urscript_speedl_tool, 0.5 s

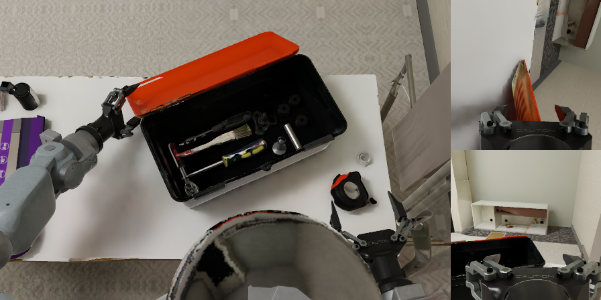R 239 961 274, -15 28 95, 99 -3 16, 101. L -203 1208 583, 50 44 75, -7 -84 54, 77. Camera 1269, 0 94 35, 100 0 0

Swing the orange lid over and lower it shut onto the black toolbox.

speedl(in_tool([0.000, 0.000, 0.000, 0.00, 0.00, 0.00]), a=5) # right
rq_move(0) # right
speedl(in_tool([0.003, 0.037, 0.026, -0.01, -0.02, 0.40]), a=5) # left
rq_move(72) # left
